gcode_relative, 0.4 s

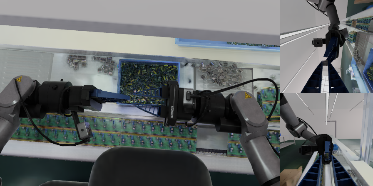R 292 4 217, 0 98 17, 100 0 0, 22. L 294 35 218, 0 -99 17, 0 -17 -99, 12. Camera 129 -16 1127, 20 2 -98, 8 -100 0

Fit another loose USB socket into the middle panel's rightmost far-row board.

T1 G91 G1 X-1.0 Y6.2 Z-0.3 A0.0 B0.0 C0.0 S22.2
T2 G91 G1 X0.0 Y0.4 Z-0.2 A0.0 B0.0 C0.0 S6.8
